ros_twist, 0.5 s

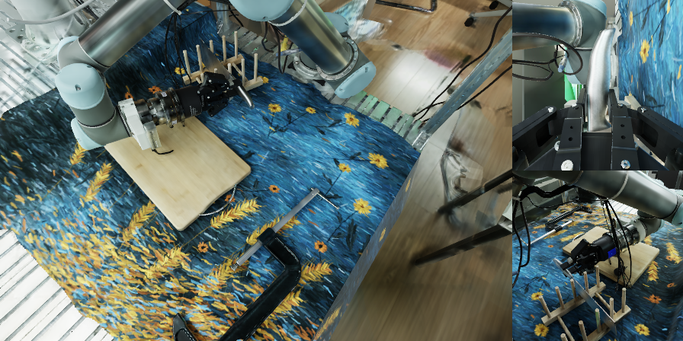R 305 -83 91, -92 39 -8, 8 -1 -100, 27. Camera 737 296 655, -41 -28 -87, -61 79 3

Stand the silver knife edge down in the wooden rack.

twist: {linear: {x: 0.008, y: -0.004, z: 0.002}, angular: {x: 0.01, y: 0.00, z: 0.00}}
gripper: {position: 0.044}
